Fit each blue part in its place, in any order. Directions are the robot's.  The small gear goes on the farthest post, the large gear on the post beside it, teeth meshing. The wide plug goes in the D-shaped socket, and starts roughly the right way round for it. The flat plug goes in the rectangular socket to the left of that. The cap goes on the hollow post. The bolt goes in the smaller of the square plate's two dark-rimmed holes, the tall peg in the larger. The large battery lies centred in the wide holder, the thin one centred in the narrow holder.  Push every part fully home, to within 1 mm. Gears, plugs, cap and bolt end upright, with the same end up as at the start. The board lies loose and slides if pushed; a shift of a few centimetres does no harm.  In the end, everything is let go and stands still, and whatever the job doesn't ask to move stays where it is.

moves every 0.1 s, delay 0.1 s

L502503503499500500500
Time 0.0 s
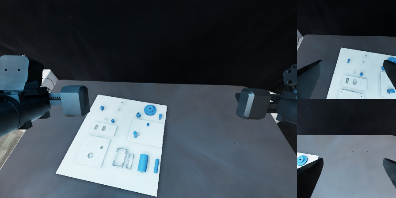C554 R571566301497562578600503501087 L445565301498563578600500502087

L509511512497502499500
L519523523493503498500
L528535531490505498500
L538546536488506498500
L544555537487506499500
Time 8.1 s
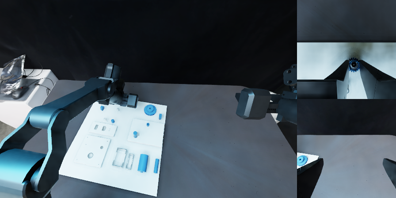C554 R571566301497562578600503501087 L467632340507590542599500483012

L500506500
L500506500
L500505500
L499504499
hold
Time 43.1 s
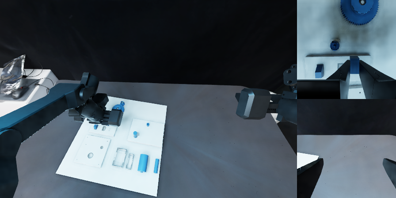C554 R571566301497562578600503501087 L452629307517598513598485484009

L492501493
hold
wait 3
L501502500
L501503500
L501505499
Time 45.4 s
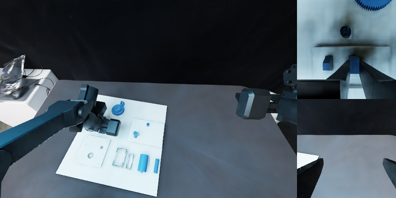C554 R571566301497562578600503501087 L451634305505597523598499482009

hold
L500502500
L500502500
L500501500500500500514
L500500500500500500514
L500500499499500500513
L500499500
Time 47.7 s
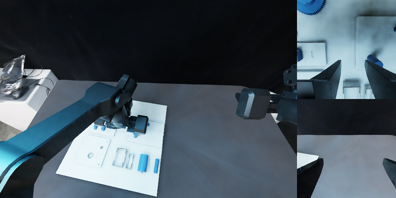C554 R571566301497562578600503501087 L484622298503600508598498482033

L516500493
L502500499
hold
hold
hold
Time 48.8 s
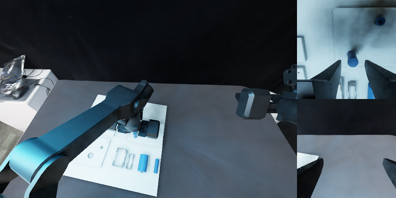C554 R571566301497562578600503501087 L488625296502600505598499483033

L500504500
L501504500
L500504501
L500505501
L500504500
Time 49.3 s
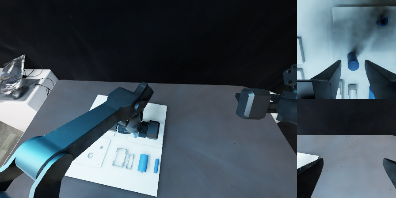C554 R571566301497562578600503501087 L488627297502600505598499483033

L500503500
L500503500
L501504500
L501504500
L499501500501499500467
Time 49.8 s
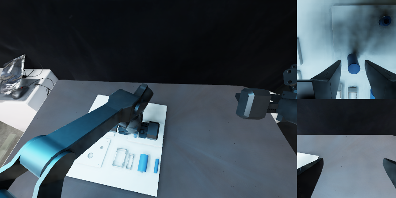C554 R571566301497562578600503501087 L488629297502600505598499483033

L498500501501499500467
L500499500500500500482
L500499501500500500488
L500500500500500500488
L500500500500500500488
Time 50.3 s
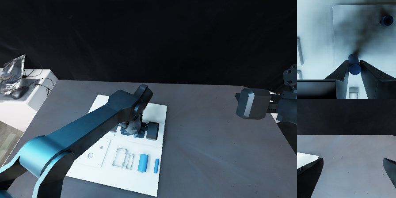C554 R571566301497562578600503501087 L488629296502600506599499483013

hold
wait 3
L500497500
L499493500
L501490500
L501490500
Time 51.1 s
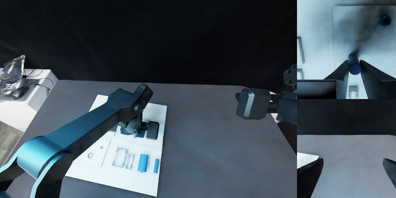C554 R571566301497562578600503501087 L488627297502600506599499483013

L500491500
L500491500
L500495500
hold
hold
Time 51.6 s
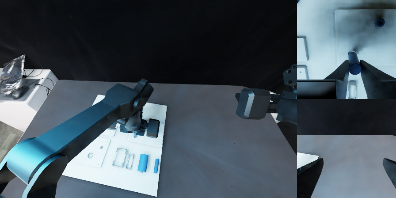C554 R571566301497562578600503501087 L488623297502600506599499483013

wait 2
L493500499
L472499496499500501490
L448500491498500501490
L431500483497500501490
L426502473496500501490
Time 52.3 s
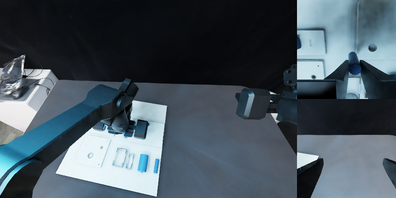C554 R571566301497562578600503501087 L470623293501600503599500483013

L430503465496500500490
L441504462496500499490
L457504466497500499490
L476503477
L491502490
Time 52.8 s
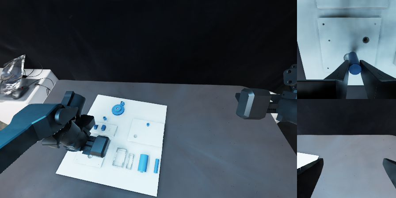C554 R571566301497562578600503501087 L444625277502600497599498483013

L498501498
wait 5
L501501500
L501504500
L501505499
L500505500
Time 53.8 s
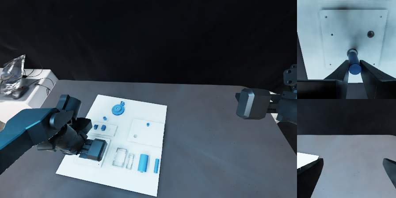C554 R571566301497562578600503501087 L444626277502600498599498483013

L499505500
L499503500
L500502501
L500502503
L500502502505500500490
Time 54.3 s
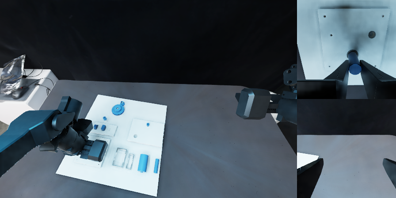C554 R571566301497562578600503501087 L444627277502600497599498483013

L499502498508500500490
L500501498507500500490
L500502499503500500490
L500503499
L500504499
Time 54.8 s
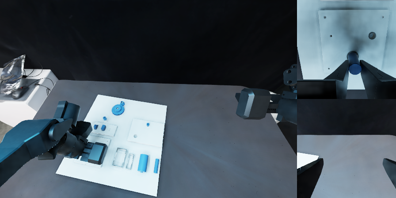C554 R571566301497562578600503501087 L444628276502600506599499483013

L500504499
L499503500
hold
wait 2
L500501500500500501514
L500500500500500501514
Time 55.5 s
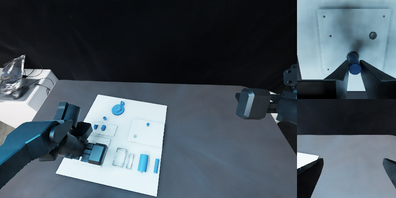C554 R571566301497562578600503501087 L444629276502600506599499483013

L500500499500500500513
L500499500
L500495499
L500490499
L500484500500500500505
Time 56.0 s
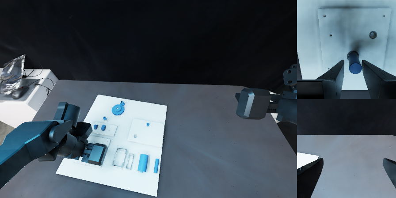C554 R571566301497562578600503501087 L444627276502600506599499483026

L500479501500500500505
L500486501
L500495501
hold
hold
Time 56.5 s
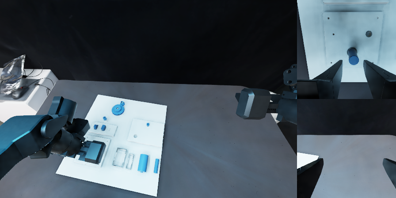C554 R571566301497562578600503501087 L444623276502600506599499483030

hold
L503499503
L509497513
L519495526
L530494536
L542495543501500500500
L552498545
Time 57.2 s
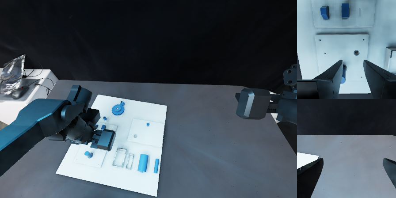C554 R571566301497562578600503501087 L455621290502600506598499482030

L562502543502499500500
L568506538
L570508531502499499500
L568510522
L561511513
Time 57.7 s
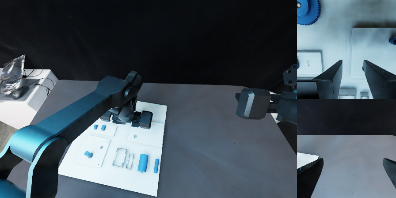C554 R571566301497562578600503501087 L488624307502600509599499483030

L548510507
L528506504
L510502502
hold
hold
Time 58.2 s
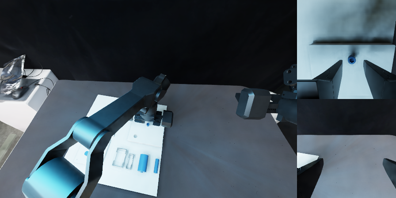C554 R571566301497562578600503501087 L501628309502600509599500483030

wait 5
L500502500
L500504500
L500505500
L499506500
L499506500
L500505499
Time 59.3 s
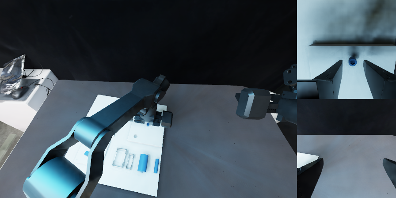C554 R571566301497562578600503501087 L501630309502600509599500483030

L500505499
L500505500
L499505500
L499505500
L499505499
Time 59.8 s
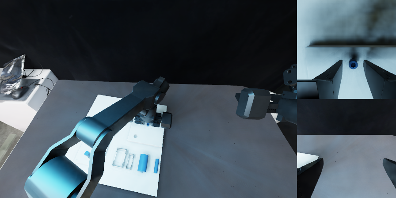C554 R571566301497562578600503501087 L501632309502600509599500483030

L499504499
L499502500500500500470
L499501500500500500470
L499500500500500500485
L499501500500500500491
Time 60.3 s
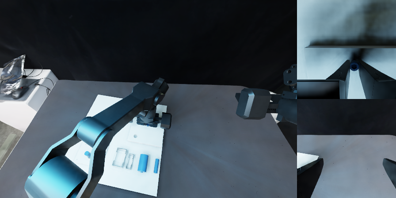C554 R571566301497562578600503501087 L501632309502600509599500484010

L500501499500500500491
L500500499500500499491
hold
hold
hold
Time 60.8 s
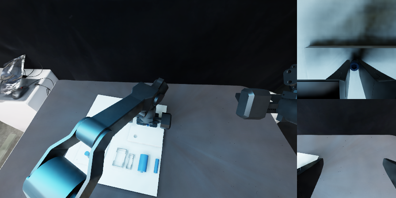C554 R571566301497562578600503501087 L501632309502600509599499483010

hold
L500497500
L500494500
L500490501
L500488501
L501489501
L500489501
L500492501
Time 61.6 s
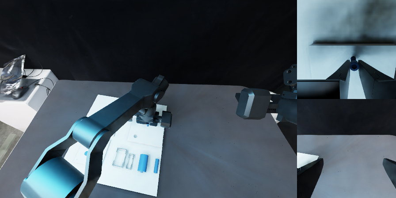C554 R571566301497562578600503501087 L501628309502600509599499483009

L500496501
L500497501
L500498501
hold
L501498501
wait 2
L493499500
L476499497499500501492
L454498491497500502492
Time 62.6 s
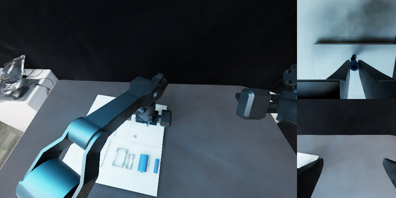C554 R571566301497562578600503501087 L494627308502600508599500484009

L437499482496500502492
L429500473495500501492
L429502464495500501492
L435504459495500500492
L447505459496500500492
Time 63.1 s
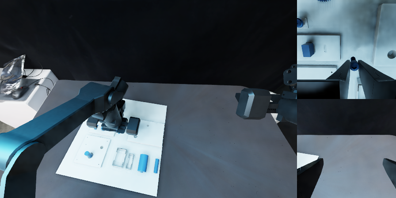C554 R571566301497562578600503501087 L463627294500600500599500484009

L461506464497500500492
L478505476
L492502491
hold
hold
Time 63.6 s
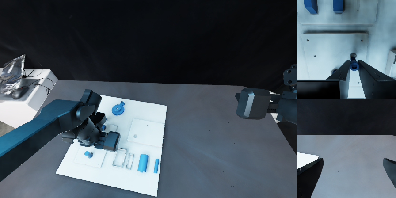C554 R571566301497562578600503501087 L453628284501600498599499484009

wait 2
L500501500499501499492
L501503499
L501505500
L500505499
L500505499
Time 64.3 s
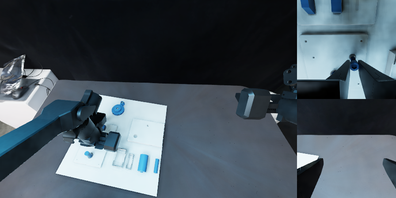C554 R571566301497562578600503501087 L453630284501600497599498483009

L500504500
L500503501501500500492
L500503503502500500492
L500502501507500499492
L500502498511500499492
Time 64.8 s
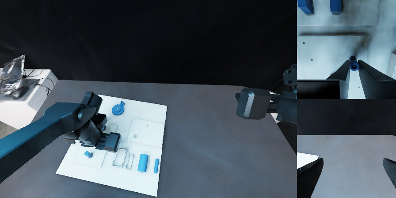C554 R571566301497562578600503501087 L453631285502600501599499483009

L500501498509500499492
L500502499504500500492
L500503499
L499505499
L499505499
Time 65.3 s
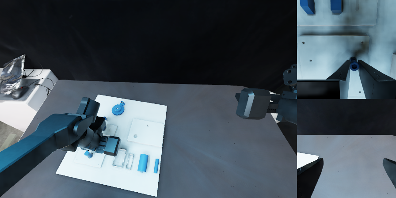C554 R571566301497562578600503501087 L453632284502600510599500483009

L500504499
L500502500
L500502499
L499502499
L500502499
L500502499
L500502499
hold
L499502499
L499501499499500500514
L500501499499500500514
L500501499500500500513
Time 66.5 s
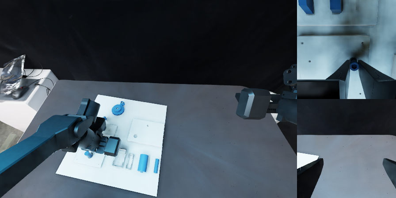C554 R571566301497562578600503501087 L453633284502600509599499483026

L500499500
L499496499
L500493499
L500488500500500500528
L501484501500500500528
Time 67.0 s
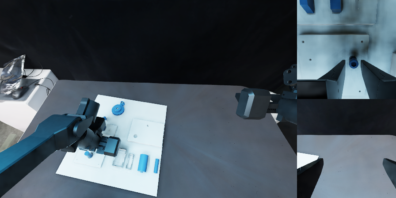C554 R571566301497562578600503501087 L453630284502600509599499483044

L500489500500500500515
L500496500
hold
hold
L505500500
L519499499498500499500
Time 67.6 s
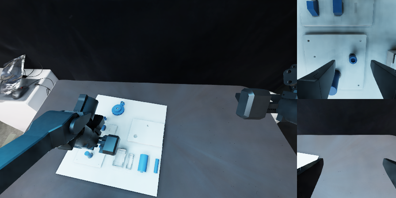C554 R571566301497562578600503501087 L454628284502600509599499483050

L538498497497500499500
L553497493496499499500
L562498487496499500500
L565498480495498500500
L562497475496499501500
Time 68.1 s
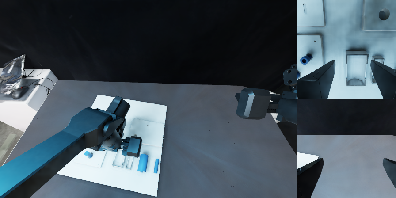C554 R571566301497562578600503501087 L479627279503600503599498484050

L554497473496499501500
L542498475497499501500
L525499483
L509500493
L502500499
